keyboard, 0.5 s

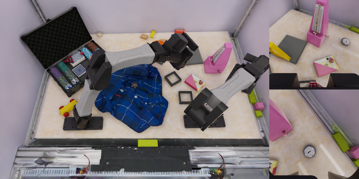R 465 833 460, 31 84 44, 82 0 -57, 64. L 211 793 570, 68 65 34, 46 -1 -89, 13. Camera 950, -3 88 48, 100 3 0

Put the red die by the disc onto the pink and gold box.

R> x1 L> d43 f41 w9 e1 x13
